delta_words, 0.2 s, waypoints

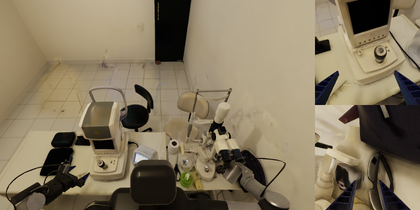R 490 1110 449, 32 80 51, 38 39 -84, 43. L -455 912 333, 32 56 77, 93 0 -38, 103. Camera 1178, -1 73 68, 100 1 0

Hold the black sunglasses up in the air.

R right 6 down 11 away 4 tipaway 0 close 1
